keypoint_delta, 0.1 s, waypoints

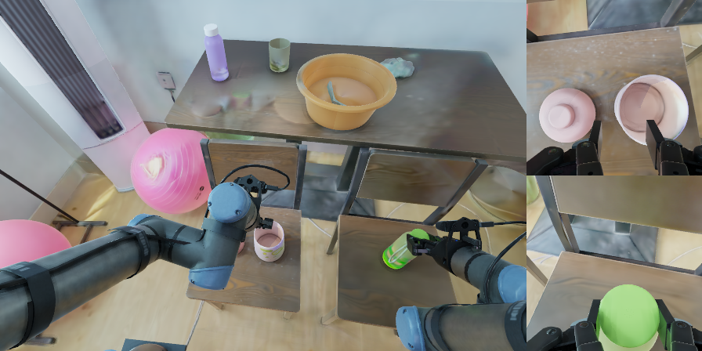R 422 715 281, -3 76 64, 100 0 5, 48. L -61 698 327, 7 95 30, 97 0 -23, 40. Camera 923, -3 81 58, 100 4 0

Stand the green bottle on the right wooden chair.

R500504500540500502460500498 L500500500496500502504500499
